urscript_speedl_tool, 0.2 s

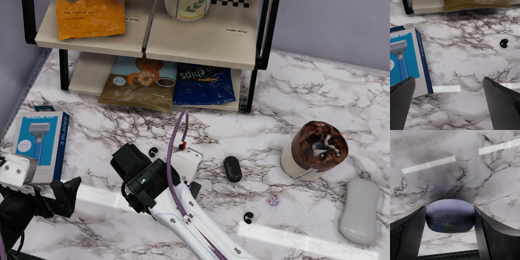R -60 745 119, 12 97 19, 90 -3 -43, 63. L -284 632 170, 24 35 90, 97 0 -26, 92. Camera 777, 0 92 39, 100 0 0

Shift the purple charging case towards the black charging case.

speedl(in_tool([-0.008, 0.001, 0.028, 0.02, 0.02, 0.02]), a=5) # right
rq_move(201) # right
speedl(in_tool([0.000, 0.000, 0.000, 0.00, 0.00, 0.00]), a=5) # left
rq_move(27) # left
